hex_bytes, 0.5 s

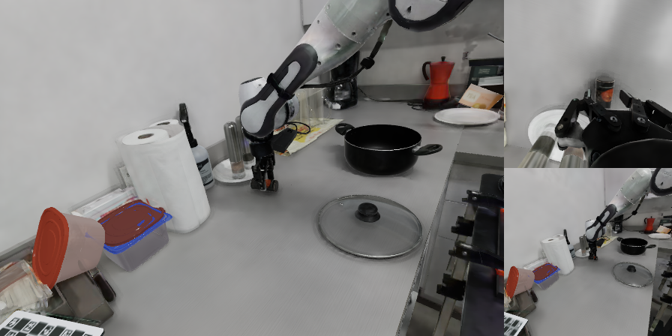R -13 454 777, 3 100 -1, -42 0 -91, 68. Camera 483, -6 45 89, 99 14 0

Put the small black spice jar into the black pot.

7FD8058038058088143A3
